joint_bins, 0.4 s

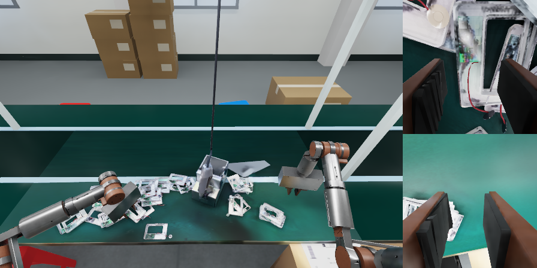R joints -72 86 111 -93 -5 107 0, 618 -398 128, 7 -8 -99, -18 -98 6, 23. L joints -103 -73 134 -93 -17 87 -110, 566 321 41, 9 2 -100, 82 -57 7, 37. Torso joints 581. Base. Camera 153 1 865, 75 0 -66, 0 -100 0

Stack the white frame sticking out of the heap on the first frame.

128 128 128 128 128 128 128 81 128 128 128 131 128 126 129 131 128 128 128 128
